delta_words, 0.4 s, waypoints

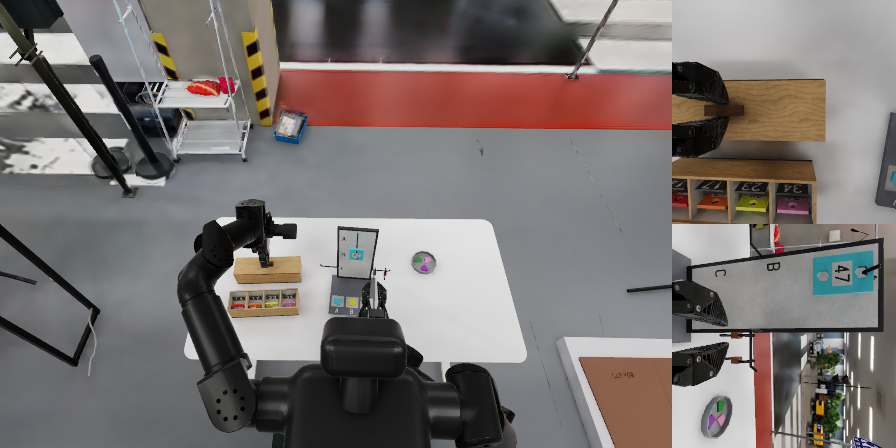R 132 1170 556, 8 17 98, 100 0 -9, 20. L -254 1221 667, -1 100 -7, 4 -7 -100, 14. Camera 1324, 0 82 57, 100 0 0

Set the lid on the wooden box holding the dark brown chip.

R tipaway 0 close 1 L down 2 away 4 tipaway 0 close 14
